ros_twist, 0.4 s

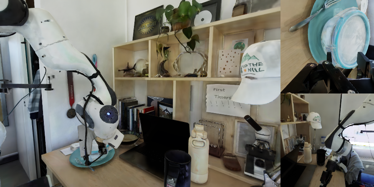R 421 118 129, 19 71 -68, 14 66 73, 50. Camera 116 -576 490, 64 76 -11, 76 -64 0

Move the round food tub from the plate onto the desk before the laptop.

twist: {linear: {x: 0.012, y: 0.037, z: -0.049}, angular: {x: 0.11, y: -0.11, z: 0.00}}
gripper: {position: 0.050}
